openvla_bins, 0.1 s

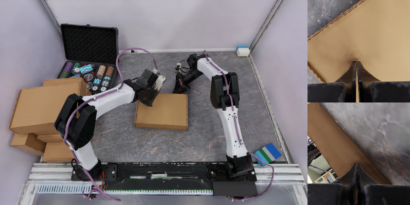R 110 -49 968, -74 52 44, 66 39 65, 0. L -15 -1 890, 32 7 95, 81 50 -31, 0. Camera 852, -3 -49 -87

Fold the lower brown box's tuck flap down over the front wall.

128 128 128 128 128 128 0 128 128 128 128 128 128 0
